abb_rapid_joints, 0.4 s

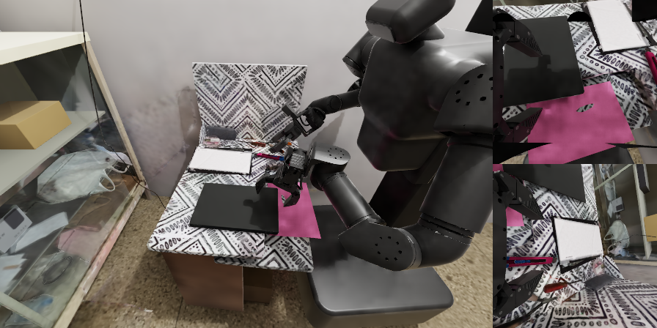R joints 50 -29 -7 -143 -53 29 -39, 303 -305 150, 70 -11 -71, -25 -96 -9, 108. L joints -28 31 -73 -120 -60 57 -76, 338 4 113, 31 -20 -93, -88 30 -36, 108. Camera 457 555 734, -4 -78 -62, -100 5 0
T_ROB_R: MoveAbsJ [50.0,-28.6,-6.6,-142.7,-53.1,28.7,-38.9], vmax, fine, tool0;
T_ROB_R: g_MoveTo 107.8;
T_ROB_L: MoveAbsJ [-27.9,30.7,-72.7,-120.5,-60.0,57.2,-75.7], vmax, fine, tool0;
T_ROB_L: g_MoveTo 107.8;

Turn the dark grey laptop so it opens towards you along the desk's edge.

T_ROB_R: MoveAbsJ [45.2,-31.1,-2.4,-134.9,-43.9,19.3,-25.9], vmax, fine, tool0;
